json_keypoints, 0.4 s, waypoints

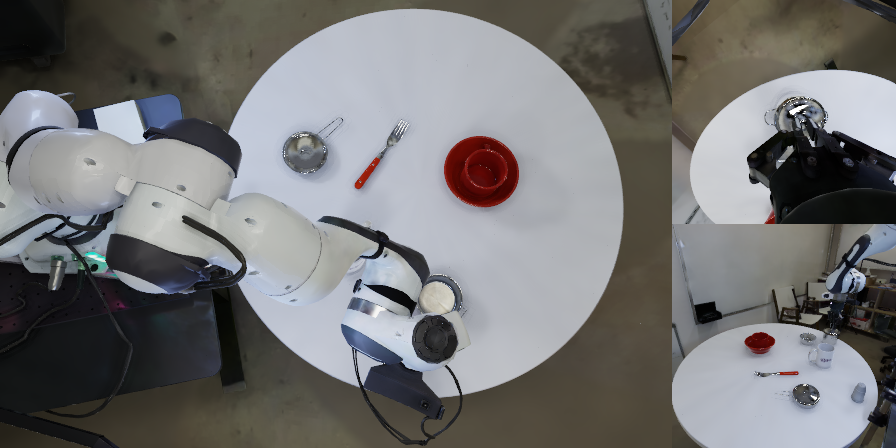R 547 -339 101, -3 1 -100, -83 56 3, 17. Camera 399 -397 1415, 5 25 -97, 98 -19 0
{"arm": {"points": [550.8, -340.5, 220.9, 562.3, -349.5, 100.3, 531.5, -328.5, 101.6]}}

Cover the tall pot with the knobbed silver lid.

{"arm": {"points": [554.9, -342.2, 214.1, 562.8, -348.1, 94.0, 545.8, -336.8, 94.1]}}
